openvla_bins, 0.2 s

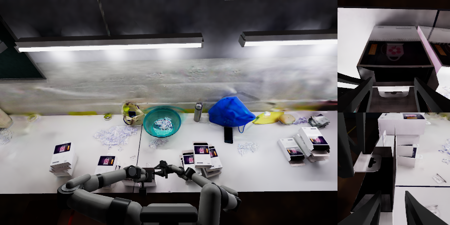R -102 404 1127, -97 17 18, -1 -76 66, 29. L -151 430 1070, 2 48 88, -100 3 0, 50. Camera 1289, -3 -65 -76

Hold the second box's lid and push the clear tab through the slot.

128 129 128 129 129 127 0 128 128 128 128 128 128 112
